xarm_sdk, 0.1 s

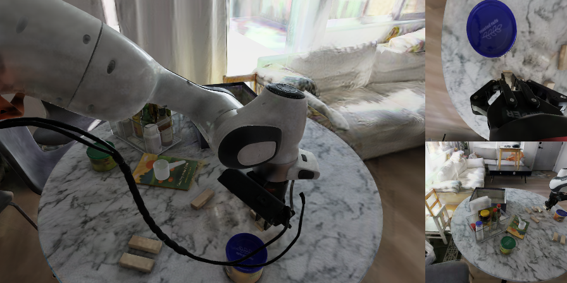R 635 -396 45, 0 0 -100, 28 96 0, 24. Camera 222 -531 569, 68 47 -57, 57 -82 0
arm.set_servo_cartesian([634.5, -395.8, 45.3, 179.8, 0.0, 163.7])
arm.set_gripper_position(227)

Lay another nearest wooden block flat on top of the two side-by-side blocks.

arm.set_servo_cartesian([628.3, -393.4, 54.7, 179.7, -0.3, 163.1])
arm.set_gripper_position(4)
